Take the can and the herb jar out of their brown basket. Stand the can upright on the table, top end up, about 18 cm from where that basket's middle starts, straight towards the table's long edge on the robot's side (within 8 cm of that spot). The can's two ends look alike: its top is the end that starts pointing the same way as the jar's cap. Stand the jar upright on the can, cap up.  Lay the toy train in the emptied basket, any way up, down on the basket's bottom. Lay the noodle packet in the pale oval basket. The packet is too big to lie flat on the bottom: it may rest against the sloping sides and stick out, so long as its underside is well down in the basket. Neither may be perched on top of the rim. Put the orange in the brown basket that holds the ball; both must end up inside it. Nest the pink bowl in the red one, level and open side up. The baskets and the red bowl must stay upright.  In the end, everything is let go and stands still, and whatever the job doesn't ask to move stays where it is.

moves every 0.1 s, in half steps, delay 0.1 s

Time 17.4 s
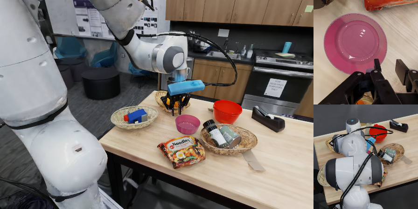C530 R525603407508600500404508474031e454483324

R504506483504494501500
R503508484504494501500
R502504488503494503500
R502498491
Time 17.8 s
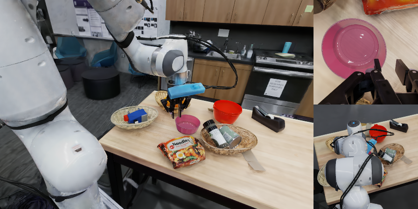C530 R525605405508600501404508474031e454483324

R504494495
R504492498
R504492498
R504492498
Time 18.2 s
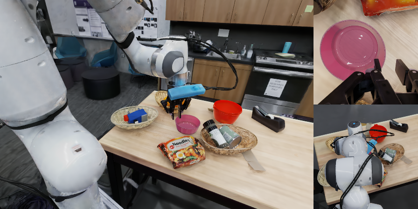C530 R525605404508600501404508473031e454483324

R501494498
R500496500
hold
R496500502
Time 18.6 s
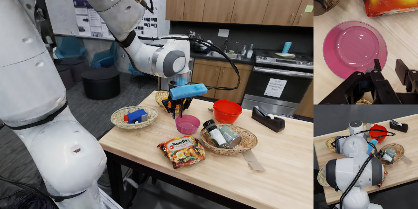C530 R526604404507600503404508472031e453483323

hold
hold
hold
hold
